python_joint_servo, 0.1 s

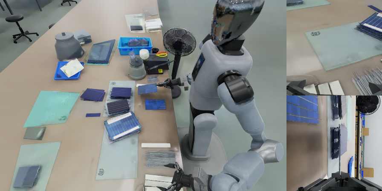R joints -119 63 26 125 -70 -17 18, 308 -249 75, 97 2 -22, 22 1 97, 2. L joints 97 -69 -88 -115 -8 29 71, 300 451 109, 75 -30 -60, -38 -93 -1, 103. Camera 369 714 927, 4 -70 -71, -100 -5 0
right.servo_j([-2.082, 1.098, 0.447, 2.180, -1.230, -0.294, 0.309])
right.gripper.move(0.002)
left.servo_j([1.686, -1.211, -1.538, -2.002, -0.136, 0.509, 1.245])
left.gripper.move(0.103)

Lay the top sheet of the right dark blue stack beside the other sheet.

right.servo_j([-2.157, 1.113, 0.445, 2.141, -1.230, -0.279, 0.408])
right.gripper.move(0.000)
